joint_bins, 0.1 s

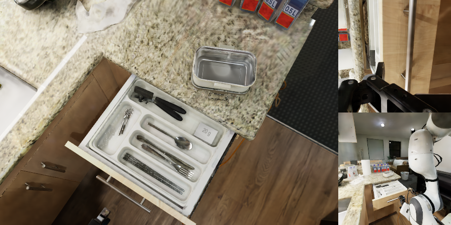R joints 30 27 19 -158 -130 101 89, 389 201 -62, 94 -5 -34, -34 1 -94, 84. Camera 507 61 794, 27 16 -95, 50 -87 0

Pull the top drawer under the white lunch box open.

128 128 128 128 128 128 128 254
